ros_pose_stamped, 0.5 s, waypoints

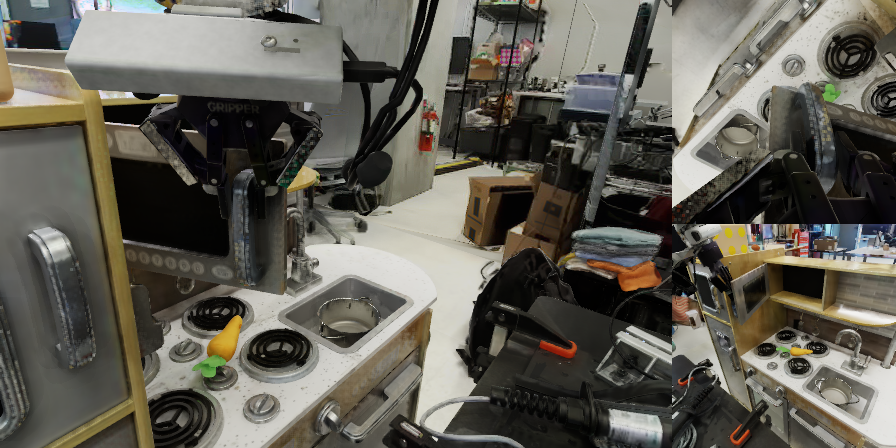R 520 175 351, 24 -24 -94, 72 69 0, 29. Camera 222 402 476, 59 -72 -36, -76 -65 4
pose: {position: {x: 0.5205, y: 0.1746, z: 0.3506}, orientation: {x: 0.385, y: 0.907, z: -0.065, w: 0.159}}
gripper: {position: 0.0288}

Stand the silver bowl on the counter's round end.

pose: {position: {x: 0.5123, y: 0.1650, z: 0.4415}, orientation: {x: 0.385, y: 0.907, z: -0.064, w: 0.159}}
gripper: {position: 0.0438}
